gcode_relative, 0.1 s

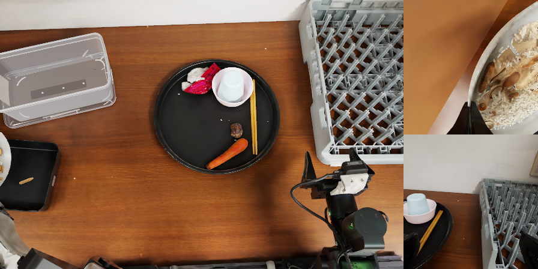R 243 -251 183, 100 1 -7, 2 -100 6, 94. L 223 595 187, 42 75 -51, 51 -66 -55, 2. Camera 28 47 893, 37 -2 -93, -5 -100 0

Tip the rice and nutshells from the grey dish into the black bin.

T2 G91 G1 X1.7 Y-5.8 Z1.9 A4.0 B0.8 C-1.1 S0.0
